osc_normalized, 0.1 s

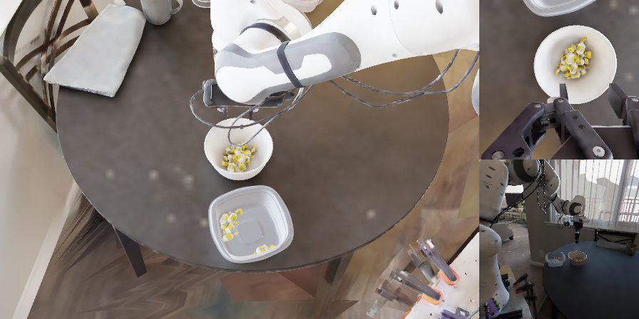R 639 127 218, -1 1 -100, 70 72 0, 48. Camera 163 580 1082, 38 -37 -85, -69 -72 0

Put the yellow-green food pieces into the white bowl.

[0.000, 0.000, 0.000, 0.000, 0.000, 0.000, -0.10]
